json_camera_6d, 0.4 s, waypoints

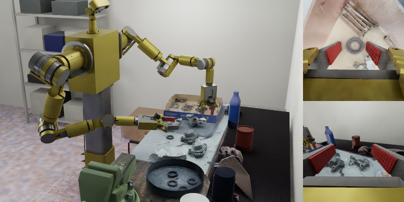R 127 114 1791, 98 5 18, 14 39 -91, 81. L 359 91 2260, 0 94 34, -93 13 -34, 59. Camera 879, 0 -94 -34
{"right": {"position": [0.127, 0.114, 1.791], "rotation": [0.119, -0.918, -0.379, 0.141, 0.393, -0.909], "gripper": 0.081}, "left": {"position": [0.359, 0.091, 2.260], "rotation": [0.364, 0.318, -0.875, -0.931, 0.125, -0.342], "gripper": 0.059}}

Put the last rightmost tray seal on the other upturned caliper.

{"right": {"position": [0.127, 0.114, 1.790], "rotation": [0.118, -0.918, -0.378, 0.141, 0.393, -0.909], "gripper": 0.083}, "left": {"position": [0.359, 0.096, 2.262], "rotation": [0.362, 0.319, -0.876, -0.932, 0.123, -0.341], "gripper": 0.037}}
